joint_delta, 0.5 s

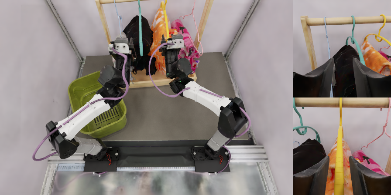R joints 41 93 77 50 32 -19, 441 -68 460, 90 6 44, 7 -100 -1, 38. L joints -46 75 75 32 -38 21, 358 113 518, 91 -5 41, -5 -100 0, 37. Camera -175 11 973, 49 3 -87, 0 -100 -4

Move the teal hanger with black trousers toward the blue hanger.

R639354521276673479501 L500500500500500500501
